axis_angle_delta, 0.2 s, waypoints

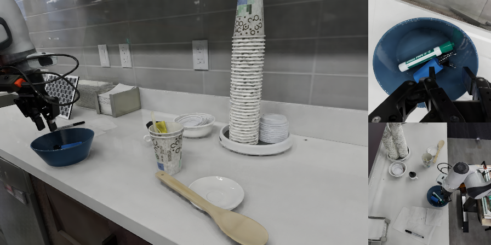R 432 165 112, 14 4 -99, -32 95 0, 41. Camera 133 -573 341, 75 58 -33, 59 -80 -6

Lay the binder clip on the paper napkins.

position: 0.3 0.4 0.3; rotation: 0.34 -0.53 0.77 3.1; gripper: 4.0
